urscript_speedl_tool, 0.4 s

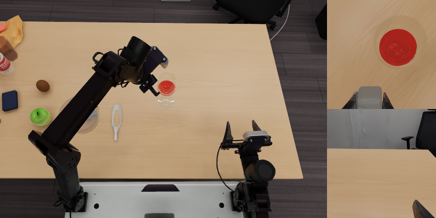R 287 744 270, -7 2 100, 100 3 7, 88. L -46 670 412, 28 87 40, 64 14 -76, 24. Camera 904, 1 91 40, 100 -1 0

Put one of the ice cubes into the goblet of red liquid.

speedl(in_tool([0.000, 0.000, 0.000, 0.00, 0.00, 0.00]), a=5) # right
rq_move(0) # right
speedl(in_tool([0.070, 0.067, 0.038, -0.05, 0.09, -0.43]), a=5) # left
rq_move(206) # left
